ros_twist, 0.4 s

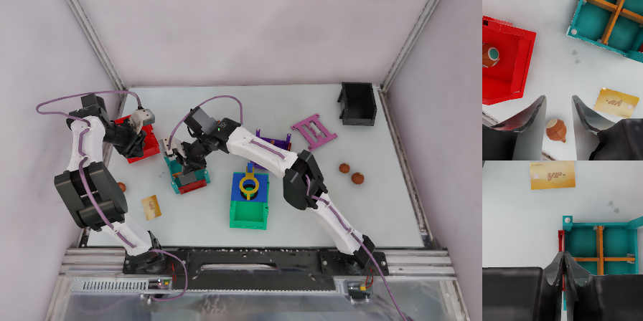R 263 223 139, -28 75 -61, 93 35 1, 1. L 332 376 158, 34 -40 -85, -76 -65 0, 25. Camera -174 13 968, 50 3 -87, 1 -100 -3

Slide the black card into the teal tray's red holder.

right_twist: {linear: {x: 0.067, y: -0.074, z: 0.086}, angular: {x: 0.54, y: -0.13, z: -0.25}}
right_gripper: {position: 0.000}
left_twist: {linear: {x: 0.002, y: -0.012, z: 0.007}, angular: {x: -0.02, y: -0.05, z: -0.05}}
left_gripper: {position: 0.025}
